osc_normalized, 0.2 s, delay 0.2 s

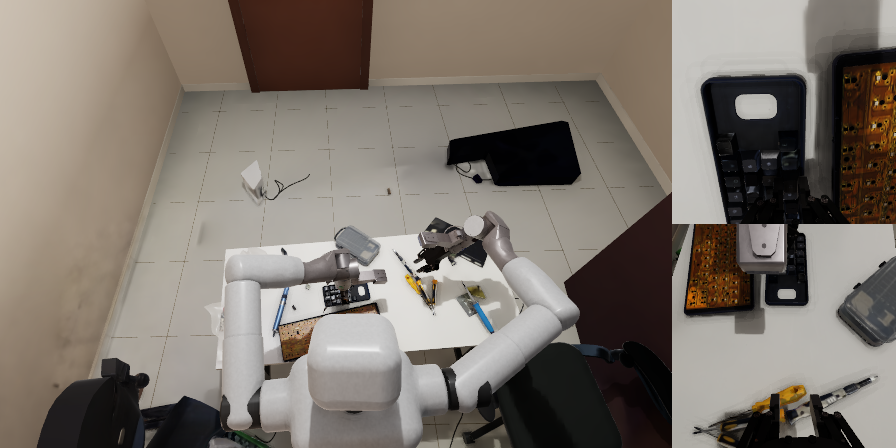R 437 -278 131, -6 61 -79, 100 8 -1, 28. L 381 -12 24, 0 0 -100, -100 -10 0, 13. Camera -116 24 1296, 54 -2 -84, -8 -100 -2

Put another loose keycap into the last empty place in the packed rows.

[0.000, 0.000, 0.000, 0.000, 0.000, 0.000, 0.19, 0.002, 0.000, -0.001, 0.000, 0.000, 0.000, 0.78]
